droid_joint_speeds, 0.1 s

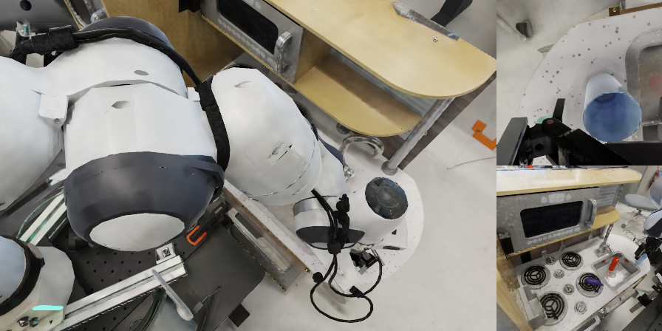R joints -26 56 -7 -100 12 157 -33, 527 -343 48, -1 0 -100, 13 99 0, 88. Camera 236 -338 899, 29 32 -90, 74 -68 0

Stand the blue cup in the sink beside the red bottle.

[0.00, 0.01, 0.00, 0.00, 0.00, 0.01, 0.00, 0.00]
